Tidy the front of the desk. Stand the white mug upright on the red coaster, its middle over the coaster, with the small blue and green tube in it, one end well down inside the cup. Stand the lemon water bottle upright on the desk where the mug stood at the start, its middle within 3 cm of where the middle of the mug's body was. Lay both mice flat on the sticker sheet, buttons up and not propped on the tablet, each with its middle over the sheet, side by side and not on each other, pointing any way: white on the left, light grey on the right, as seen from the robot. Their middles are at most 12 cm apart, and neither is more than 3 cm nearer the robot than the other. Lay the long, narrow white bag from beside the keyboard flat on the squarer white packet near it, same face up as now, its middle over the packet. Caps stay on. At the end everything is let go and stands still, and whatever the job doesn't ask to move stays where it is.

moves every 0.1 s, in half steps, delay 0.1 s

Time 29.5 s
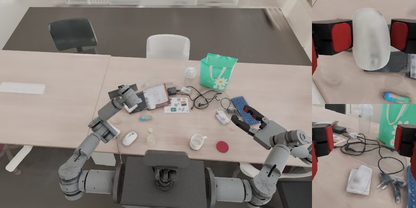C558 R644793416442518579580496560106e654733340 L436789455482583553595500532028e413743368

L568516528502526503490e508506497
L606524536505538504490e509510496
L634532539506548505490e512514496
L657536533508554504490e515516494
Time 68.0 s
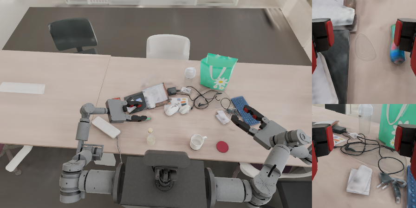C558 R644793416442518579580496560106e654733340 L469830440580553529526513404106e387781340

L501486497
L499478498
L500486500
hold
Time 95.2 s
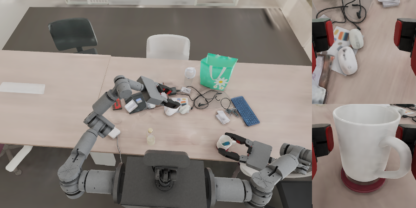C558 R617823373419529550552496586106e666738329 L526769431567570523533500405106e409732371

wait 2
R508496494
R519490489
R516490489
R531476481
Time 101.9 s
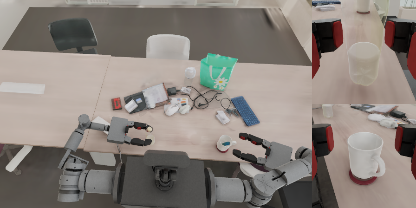C558 R632801363418528550551497586106e674724319 L487814382597522491490500400056e365782325

L500500500500500500460
L500500500500500500475
L500500500500500500480
L500498500500500500480
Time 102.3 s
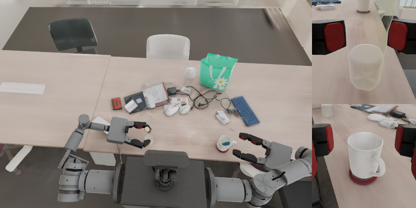C558 R632801363418528550551497586106e674724319 L487814382597522491490500400032e365782325

L500500500500500500480
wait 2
L500492500
L502484499
L512470499
L519460499
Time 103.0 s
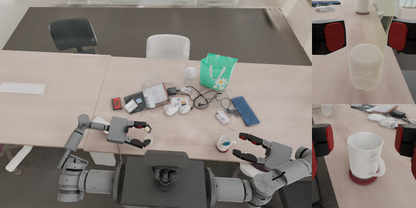C558 R632801363418528550551497586106e674724319 L488811381597522490490500400032e365781325

L528460498
L535466498
L522482500
L506494501
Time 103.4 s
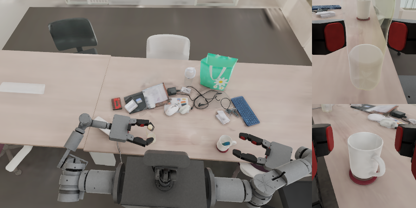C558 R632801363418528550551497586106e674724319 L493804381597522490490500400032e364781326

hold
hold
hold
L516502506499498498490e509504503
L564504519495498493490e538512523
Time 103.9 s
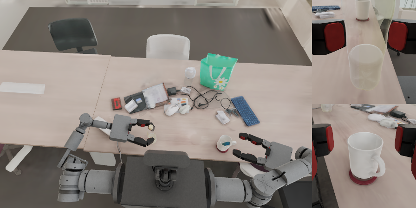C558 R632801363418528550551497586106e674724319 L494804382597521491491500400032e368782328

L624506528490500490490e575516548
L679506522488502489490e607512567
L716510506493506493490e631502572
L730514481499510498490e645486575
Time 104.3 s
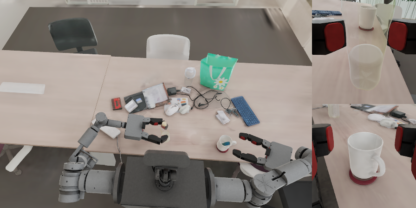C558 R632801363418528550551497586106e674724319 L528807386598514489490492401032e386782338

L724514459506512505490e643470566
L693514449511512509490e630460554
L646514455513510508490e604460537
L586506470511506505490e565472520
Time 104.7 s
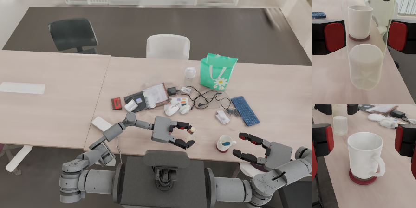C558 R632801363418528550551497586106e674724319 L569811375596520481481498402032e409778349

L534500489506502501490e525488507
L506500498
hold
hold
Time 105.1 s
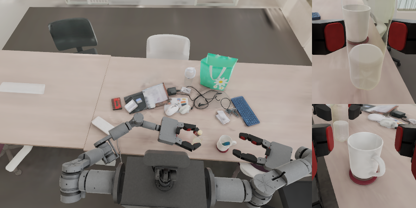C558 R632801363418528550551497586106e674724319 L572812375596522481481500402032e415775351

hold
hold
L500512500
L498524501
L498518501
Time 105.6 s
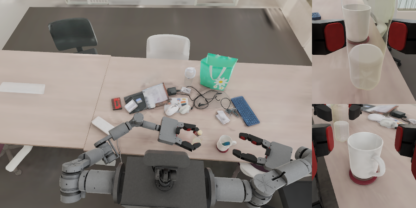C558 R632801363418528550551497586106e674724319 L572813376596521482481501402032e416775351

L499512498
L499516498
L500514500e505492507
L500512500e501490509
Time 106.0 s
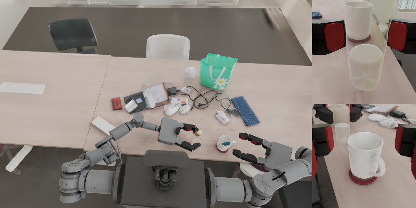C558 R632801363418528550551497586106e674724319 L573814375596520482481501402032e417775350

L500506500499500503540
L500504500499500503540
L497504499500500500540
L498502501500500500540
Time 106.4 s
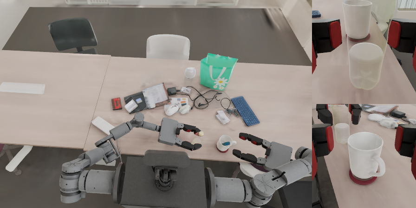C558 R632801363418528550551497586106e674724319 L573815375596521481481500402066e417774351

L500502500500500500540
L500502500500500500518
L500502500500500500508
L500500500500500500505
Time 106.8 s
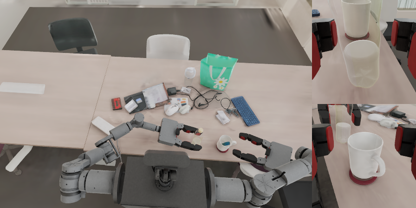C558 R632801363418528550551497586106e674724319 L572816375596521481480500402106e417775351

hold
hold
hold
L490496502
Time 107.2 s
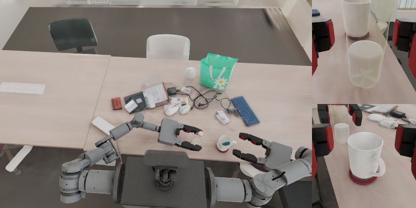C558 R632801363418528550551497586106e674724319 L572816375596521481480500402106e416775351

L478492503
L481494504
L461480507
L439464513
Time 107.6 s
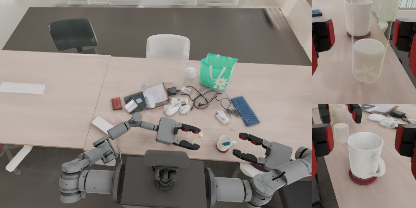C558 R632801363418528550551497586106e674724319 L567814376596521481481500402106e410774352

L433454515
L439444513
L449434511
L455430509
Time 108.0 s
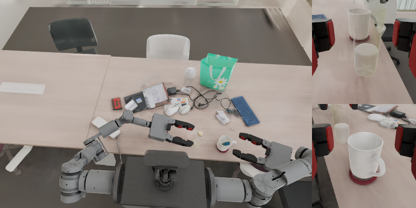C558 R632801363418528550551497586106e674724319 L554802379596521482481500402106e398772354

L476458504e478492503
L492490503e499506496
hold
hold
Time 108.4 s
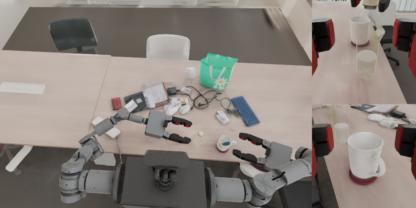C558 R632801363418528550551497586106e674724319 L551796380596521481481501402106e393770354

hold
hold
hold
hold
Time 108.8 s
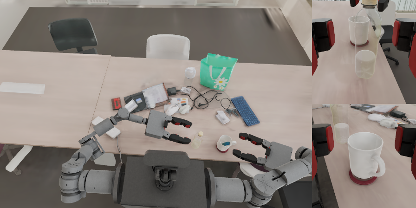C558 R632801363418528550551497586106e674724319 L551796379596521481481500402106e393771354

hold
hold
hold
hold
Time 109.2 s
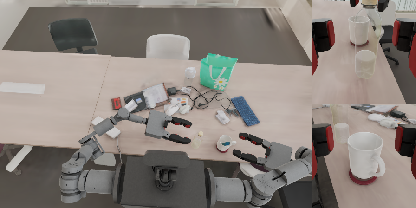C558 R632801363418528550551497586106e674724319 L551796379596521481481500402106e393771354

hold
hold
hold
hold
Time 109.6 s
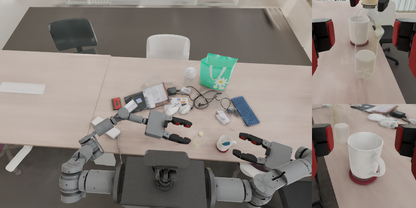C558 R632801363418528550551497586106e674724319 L551796379596521481481500402106e393771354

done
